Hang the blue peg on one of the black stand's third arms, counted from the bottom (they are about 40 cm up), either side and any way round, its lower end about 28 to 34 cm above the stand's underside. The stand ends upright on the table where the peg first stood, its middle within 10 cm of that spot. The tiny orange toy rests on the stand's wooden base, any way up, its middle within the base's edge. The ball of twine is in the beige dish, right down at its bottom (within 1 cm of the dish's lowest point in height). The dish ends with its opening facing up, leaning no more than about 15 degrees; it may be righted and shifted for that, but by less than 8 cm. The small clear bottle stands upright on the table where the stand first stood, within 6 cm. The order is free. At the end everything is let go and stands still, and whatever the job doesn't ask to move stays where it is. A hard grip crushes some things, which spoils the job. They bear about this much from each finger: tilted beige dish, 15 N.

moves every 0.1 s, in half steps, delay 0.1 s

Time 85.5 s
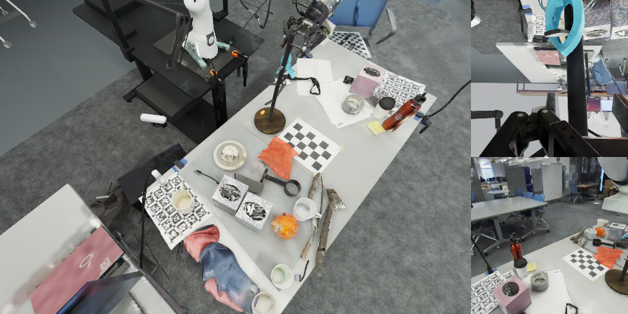C562 R550640437439550439571500430063e494573541

hold
hold
hold
R516492515
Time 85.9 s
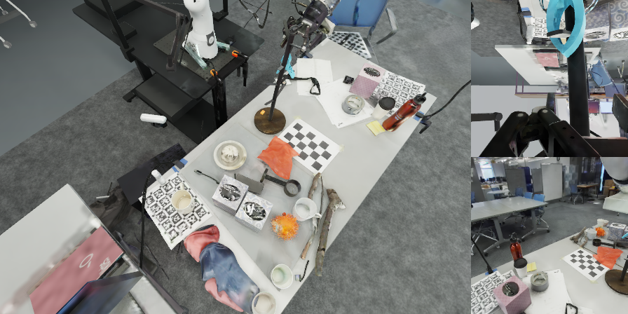C562 R550639437440551439571500430063e493572541

R529482531
R543482554508494499500
R552482572514490498500
R545482569516490501500
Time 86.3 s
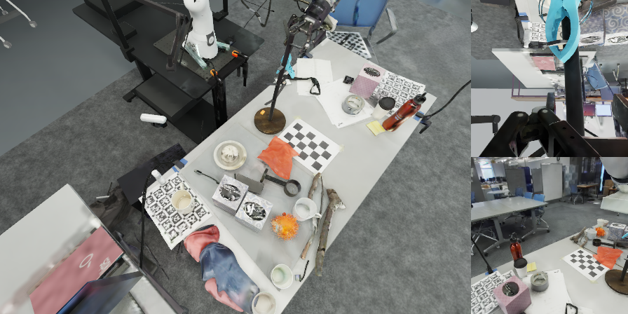C562 R557639444445555438575499434063e492571542

R526504561526484504500
R511530553532478506500
R496554546538474505500
R490572543540468501500
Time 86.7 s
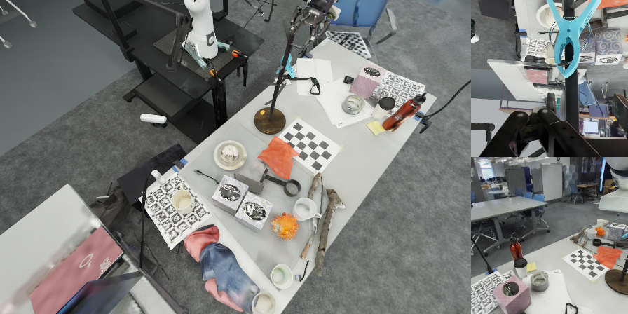C562 R560642451450563440580507440063e489570543

R485580540543466499500
R479582539543464499500
R473580538543464499500
R469580539543464499500
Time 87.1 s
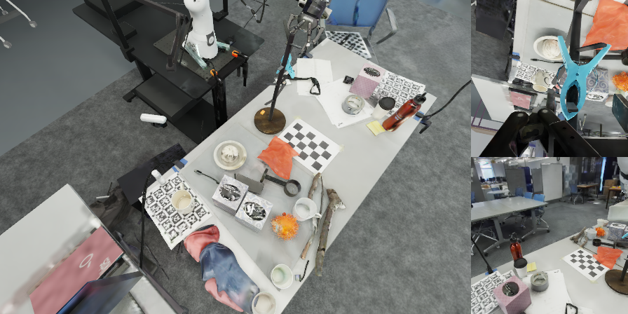C562 R559655457461575447589516456063e482568544

R463582540543464497500
R457582539543464497500
R451582536543464497500
R447580537541464497500
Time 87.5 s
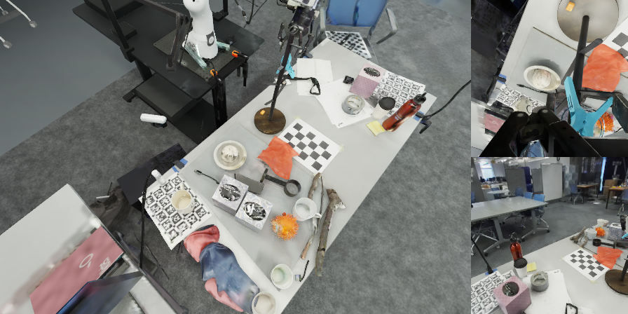C562 R555667463471586458595521476063e475566543

R457556525531474499500
R455554527529474499500
R452558528531472497500
R460550521527476499500
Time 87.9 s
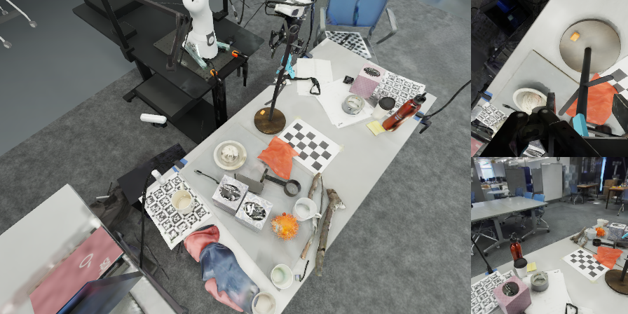C562 R548678469478593470598521493063e469565543

R450554522529476499500
R445556523531474497500
R450550520527476499500
R444552521529474497500
